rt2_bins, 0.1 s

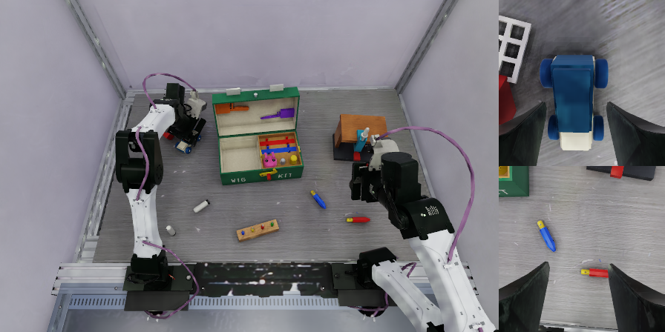R 208 -273 215, 76 7 -64, 9 -100 0, 59. L 493 269 31, 35 -14 -92, -50 -86 -6, 60. Camera -159 17 955, 50 2 -87, 0 -100 -2

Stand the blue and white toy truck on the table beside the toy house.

0 132 128 130 128 125 128 83 128 128 128 128 128 128 185
